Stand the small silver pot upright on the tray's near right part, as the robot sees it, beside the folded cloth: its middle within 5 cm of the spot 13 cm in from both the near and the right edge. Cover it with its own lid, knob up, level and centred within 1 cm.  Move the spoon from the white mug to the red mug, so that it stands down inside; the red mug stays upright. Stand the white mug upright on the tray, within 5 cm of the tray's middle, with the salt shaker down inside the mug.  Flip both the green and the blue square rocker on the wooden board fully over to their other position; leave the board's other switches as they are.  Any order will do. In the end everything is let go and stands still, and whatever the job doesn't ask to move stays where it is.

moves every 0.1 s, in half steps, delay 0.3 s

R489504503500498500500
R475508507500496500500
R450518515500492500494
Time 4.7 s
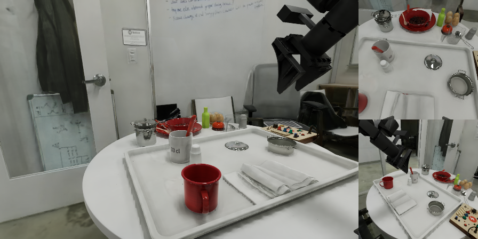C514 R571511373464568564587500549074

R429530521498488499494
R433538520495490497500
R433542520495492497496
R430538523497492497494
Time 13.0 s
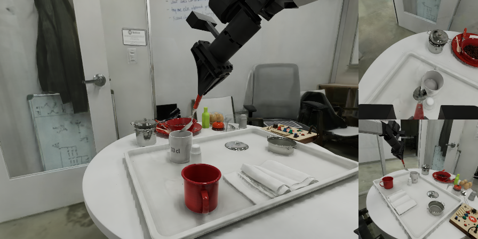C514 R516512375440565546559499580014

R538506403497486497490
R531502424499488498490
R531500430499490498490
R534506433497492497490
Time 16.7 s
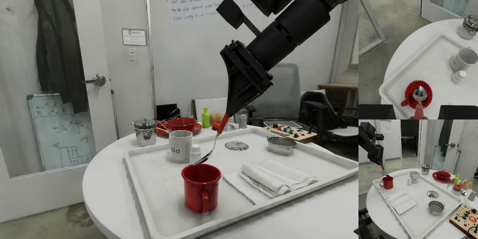C514 R525521342434567533544499590014

R493554506
R493542506
R493542506
R493542506
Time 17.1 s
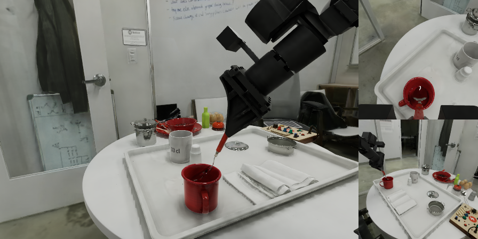C514 R525529342433566533544499590014

R493544506
R495542506
R493538506
R493534506
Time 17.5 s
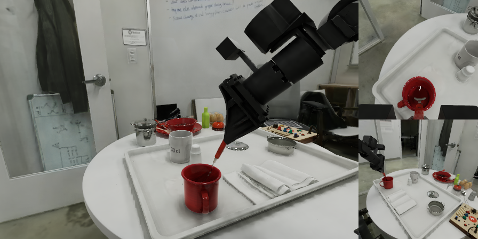C514 R524533342433566533544499590014

R493536506
R495536506
R497532505
R497526505
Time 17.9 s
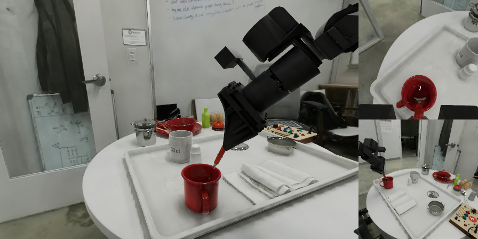C514 R524536342433566533544499590014

R495520506
R495518506
R495518506
R495518506
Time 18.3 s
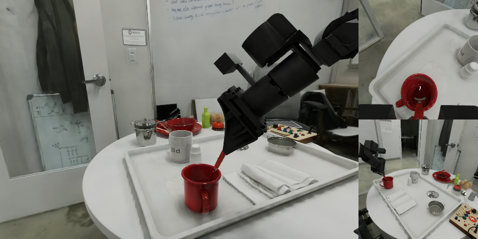C514 R524537342433566533544499590014

R497514503
R499508502
hold
hold
hold
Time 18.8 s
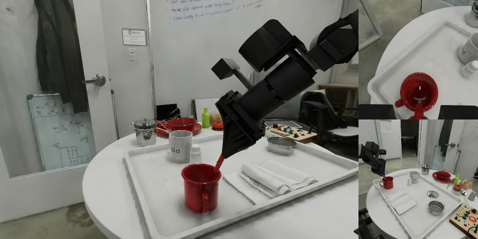C514 R523540342434568533544499590014

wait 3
R500500500500500500531
R500500500500500500531
R500500500500500500527
R500500500500500500505
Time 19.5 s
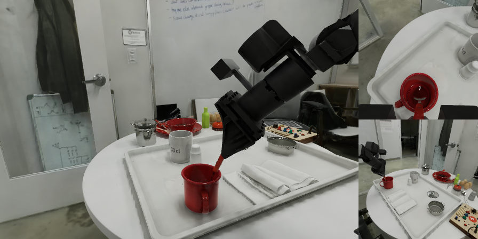C514 R523540342434568533544499590015

hold
hold
hold
hold
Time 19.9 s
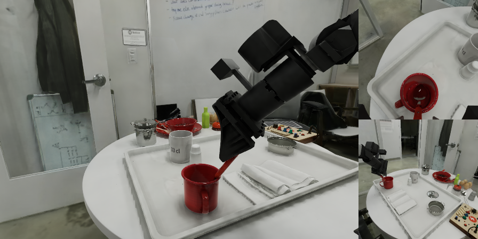C514 R523540342434567533544499590044

R506486498
R511472495
R520442490
R522404489504500505500
R506368519508504512500
R488352550510508520500
R479380577510512518500
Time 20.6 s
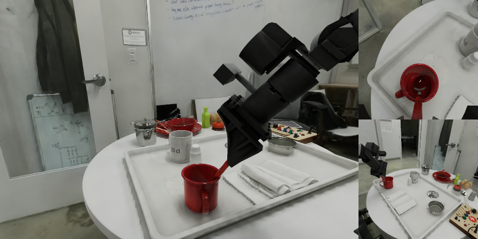C514 R529541339440574530544499590044

R480418587506512513500
R477450584502512508500
R478472582499510504495
R477474584499512504495
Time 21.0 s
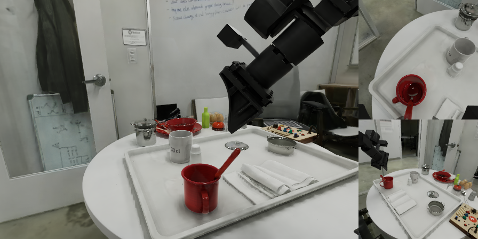C514 R527523349437568537550499587044

R476470587502512506500
R476470588502512508500
R478472588502512508500
R478472588502512506500
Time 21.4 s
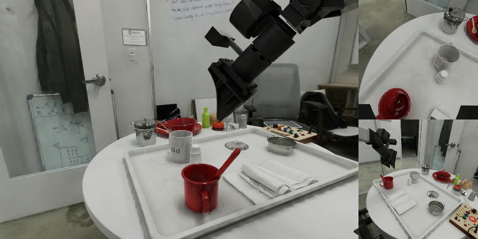C514 R525524363441570541557499582038

R476482587502512506500
R476490587502512506500
R480498585502514506500
R480512581502514508496
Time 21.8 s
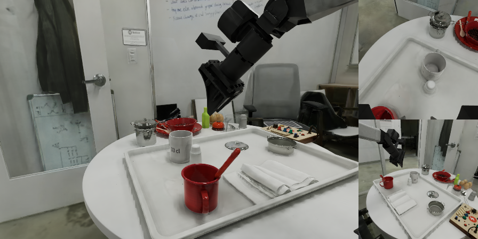C514 R522524376444569545562500578038

R482520579502514508500
R484526574502514508500
R485526567502514506500
R489518560502512506500
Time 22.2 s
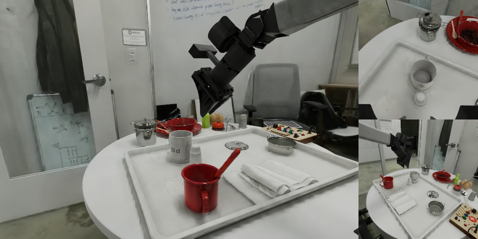C514 R519530389447570548567500574032

R486508552502510508500
R489498547505510509500
R490494543504510507500
R490490536504508507500
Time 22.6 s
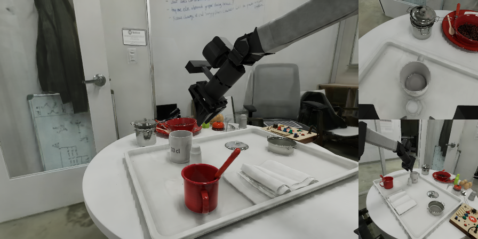C514 R518539396449571549570501572034

R491488534504508507500
R493486533504508507500
R494486535504508507500
R494488535504508507500
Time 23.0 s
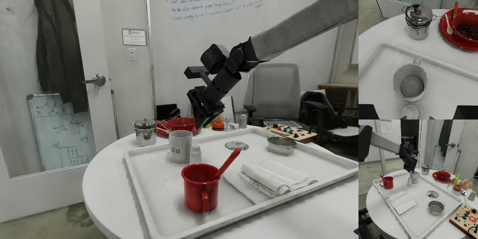C514 R517542399449570550571501570034

R493488533504508505500
R494484529504508505500
R495480525504508505500
R496476522504506505500
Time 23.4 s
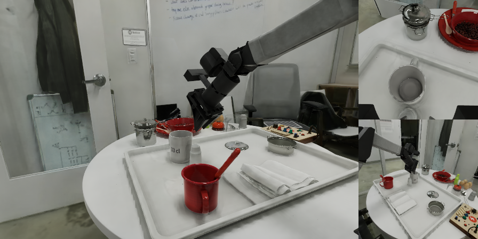C514 R516544402450570551572501570034

R496476522506506505500
R496476522506506505500
R498478521504506505500
R499482517504506505500
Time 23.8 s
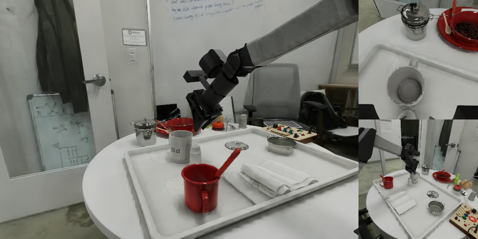C514 R516544402450570551572502569034

R501490510
R501498504
hold
hold
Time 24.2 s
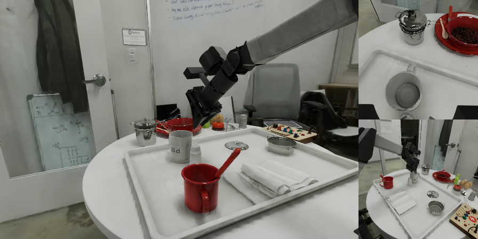C514 R516542405450568553574502568034

R491510511
R482520522
R475538535
R474546539
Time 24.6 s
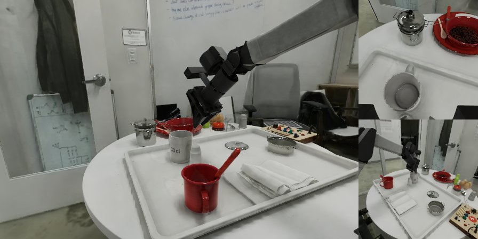C514 R516542405450568554574502567034

R477544536
R486526523
R487516519
R486512517
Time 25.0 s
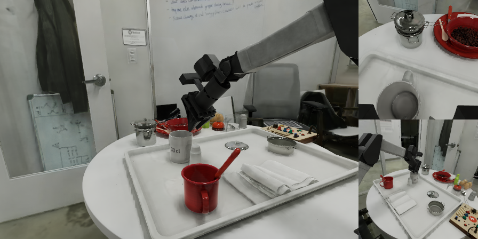C514 R511549412450568554575502567034

R488514514
R492522509
R493522506
R493520506
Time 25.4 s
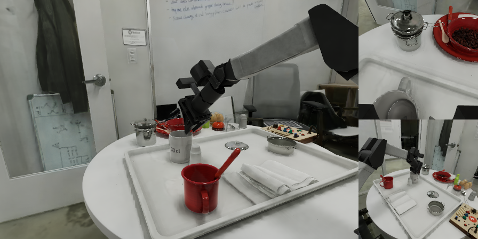C514 R508551415449566555575502566034

R493518506
R493518506
R497516503
R500514500
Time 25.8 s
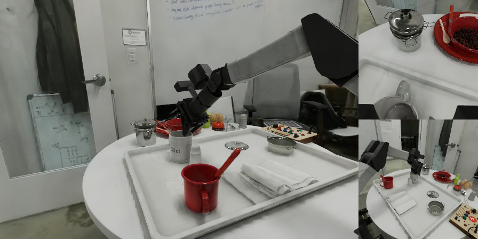C514 R506553417449566555575502566034

R501510498
R501508498
R503506497
R503508497
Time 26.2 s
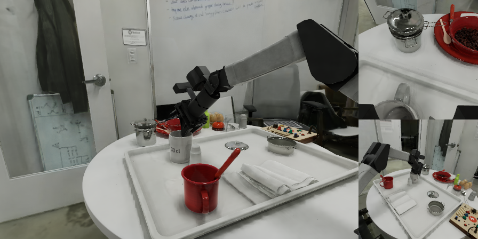C514 R506554418449567555575502566034

R503508497
R501506498
hold
hold
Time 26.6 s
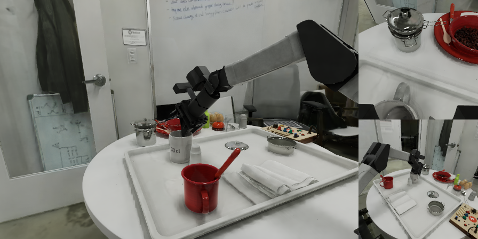C514 R506555418450567555575502566034

hold
R499502498499500498466
R499500498499500498466
R498500501500500500481
R498502501500502500494
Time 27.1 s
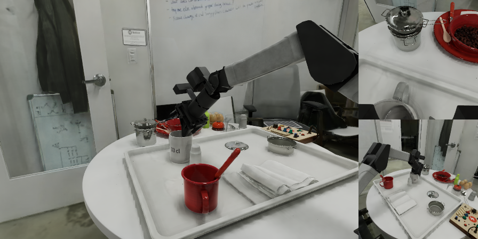C514 R506555418450568554575502566019

R498500501500502500494
R498500501502500499494
R498488501502502501494
R500476500505502503494
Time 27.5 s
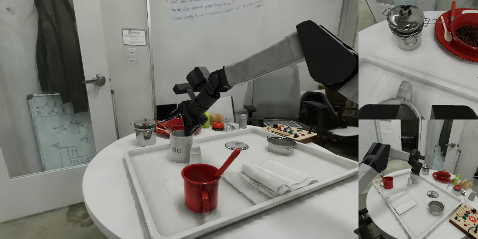C514 R506555417450568553574502567006

R500446500508502506494
R500416500512502511494
R498388501517502514494
R498360501520502517494
R498332501525500520494
R496336499523500520494
R495356497520500519494
R497356497518500520494
R496366495518498518494
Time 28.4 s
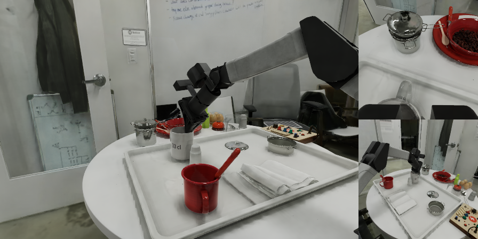C514 R506548418449565557575501566006

R496362495518498520494
R496364495518498520494
R496368495518500518494
R499378496515500516494
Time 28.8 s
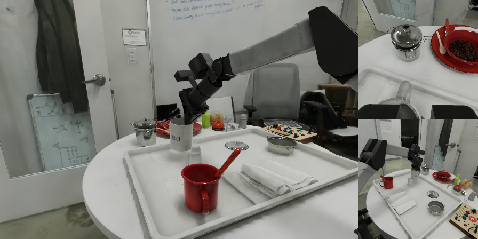C514 R506543418448563558575501566006

R497388497515500516494
R496388495515498516494
R495388497515498516494
R495392497515500516494
